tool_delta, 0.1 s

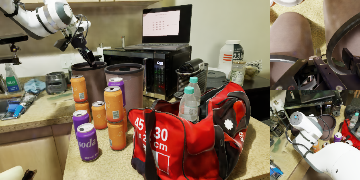R -222 174 892, 32 91 25, -55 -3 84, 43. Camera 438, -2 33 94, 100 5 0

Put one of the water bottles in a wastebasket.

R500491468500500500523
